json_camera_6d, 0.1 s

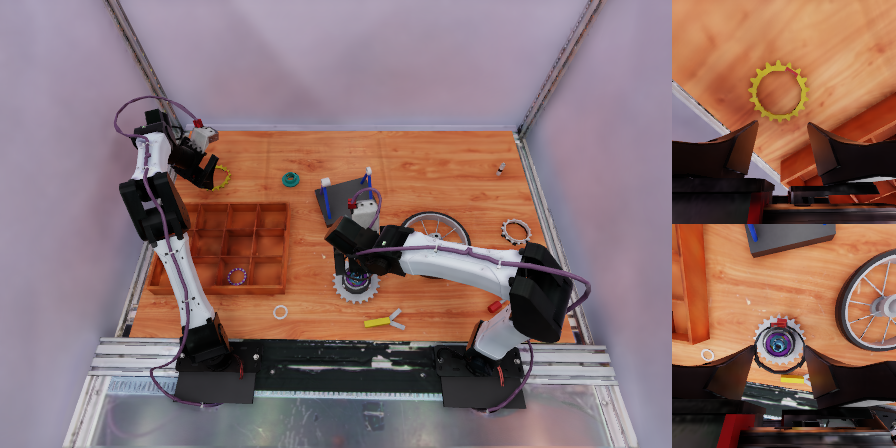R 57 89 909, -10 -7 99, 99 -11 9, 80. L -402 -138 1128, 32 12 94, 79 51 -34, 81. Camera 936, -2 -51 -86
{"right": {"position": [0.057, 0.089, 0.909], "rotation": [-0.105, -0.991, -0.082, 0.989, -0.112, 0.095], "gripper": 0.080}, "left": {"position": [-0.402, -0.138, 1.128], "rotation": [0.518, -0.853, -0.066, 0.792, 0.508, -0.338], "gripper": 0.081}}

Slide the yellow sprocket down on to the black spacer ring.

{"right": {"position": [0.052, 0.101, 0.919], "rotation": [-0.030, -0.992, -0.126, 0.999, -0.026, -0.033], "gripper": 0.040}, "left": {"position": [-0.402, -0.138, 1.128], "rotation": [0.518, -0.853, -0.067, 0.792, 0.507, -0.340], "gripper": 0.081}}
